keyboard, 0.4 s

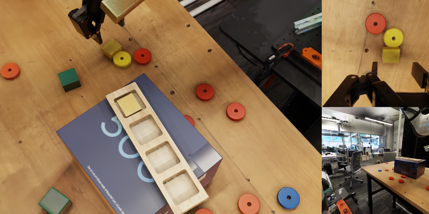R -95 574 462, 0 100 0, -68 0 -74, 52. Camera 642, 1 89 46, 100 -1 0

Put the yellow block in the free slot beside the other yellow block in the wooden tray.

> f21 s1
